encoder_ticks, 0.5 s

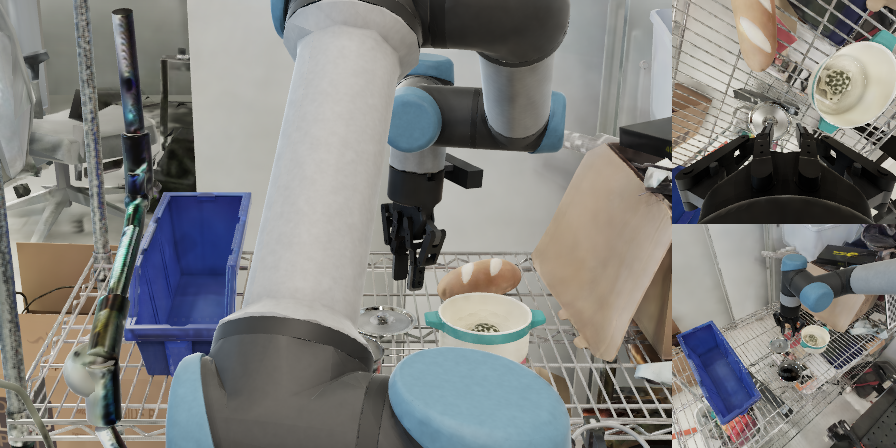R joints -189 -40 72 -120 -87 51, 761 26 85, -3 6 -100, -87 -50 0, 34. Camera -595 68 665, 94 4 -35, 4 -100 0
-104,1592,2869,686,1056,2625,34

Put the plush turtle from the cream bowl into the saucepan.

-234,1520,2984,713,1166,2489,34
